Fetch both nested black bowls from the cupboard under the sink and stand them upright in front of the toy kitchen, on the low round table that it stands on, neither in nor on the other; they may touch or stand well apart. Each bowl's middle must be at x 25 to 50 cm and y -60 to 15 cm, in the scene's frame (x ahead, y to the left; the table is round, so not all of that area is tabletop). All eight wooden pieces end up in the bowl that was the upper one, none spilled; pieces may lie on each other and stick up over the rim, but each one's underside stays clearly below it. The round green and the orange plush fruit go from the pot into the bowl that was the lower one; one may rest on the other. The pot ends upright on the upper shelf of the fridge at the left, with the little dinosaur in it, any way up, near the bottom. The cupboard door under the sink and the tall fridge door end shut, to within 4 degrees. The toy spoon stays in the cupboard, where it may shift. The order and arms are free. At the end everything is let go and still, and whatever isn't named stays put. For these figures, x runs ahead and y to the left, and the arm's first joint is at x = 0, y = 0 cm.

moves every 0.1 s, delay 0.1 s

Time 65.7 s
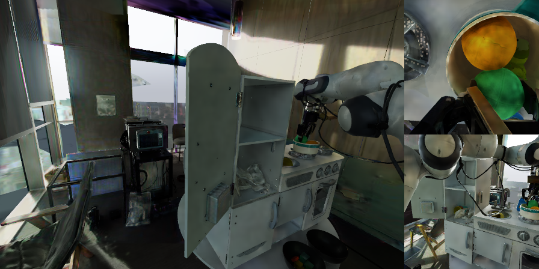C512 R643554471493599516413502451052e615502347

R501501501500500500460
R501501501500500499460
hold
hold
hold
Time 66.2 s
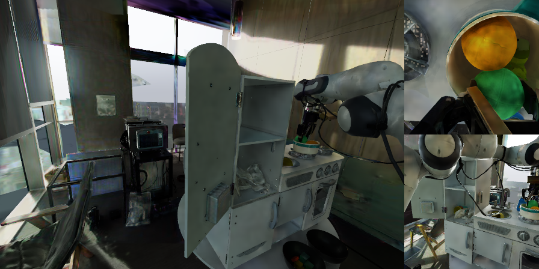C512 R643555472494599516413502451052e615502347

hold
R501497499
R502495498
R503488496
R504481494
R505469491
R505459486
R506454483
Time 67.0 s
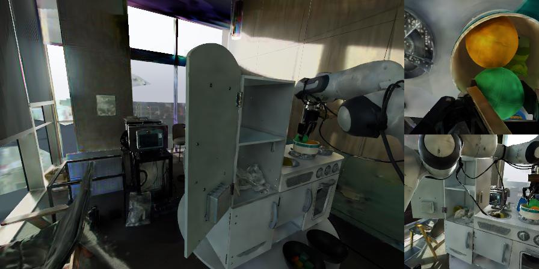C512 R644550471494598517413503451052e615502346

R507454481
R508463484
R507472486
R505483490
R504490492
